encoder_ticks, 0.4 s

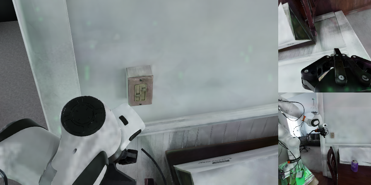R joints 2 -37 -16 -153 -2 140 -22, 435 -83 370, 38 6 -92, -21 98 -2, 0. Camera -23 -308 1110, 67 23 -71, 33 -94 0
2072,1627,1865,305,2020,3641,1795,0

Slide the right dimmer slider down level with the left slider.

2310,1623,1596,260,2186,3923,1528,0
